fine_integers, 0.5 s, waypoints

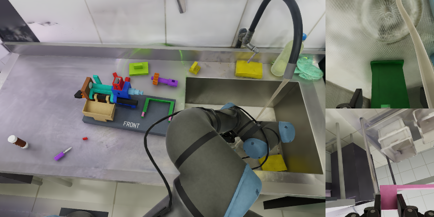R -319 223 318, 21 83 -51, -92 35 19, 25. L 490 -209 79, 31 56 -77, -87 50 1, 78. Camera 73 10 1020, 47 8 -88, 9 -100 -4
-31879,22293,31789,-11799,19159,8907,2500,48973,-20875,7903,-12531,21694,4631,7781

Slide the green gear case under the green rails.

-31873,22276,31777,-11793,19164,8923,5,51092,-17352,3125,-12536,21599,4525,7778
